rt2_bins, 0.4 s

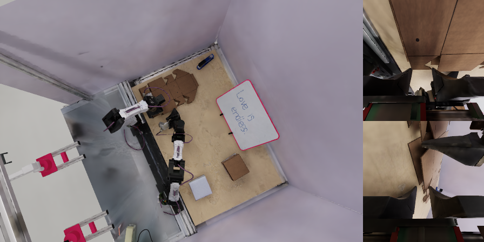R 281 247 26, -3 88 -48, 14 48 87, 35. L 157 285 36, -3 -2 -100, 100 0 -3, 60. Camera 236 43 1490, 4 8 -100, 89 -45 0

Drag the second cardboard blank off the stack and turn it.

0 129 153 129 128 128 128 154 128 128 128 127 128 128 102
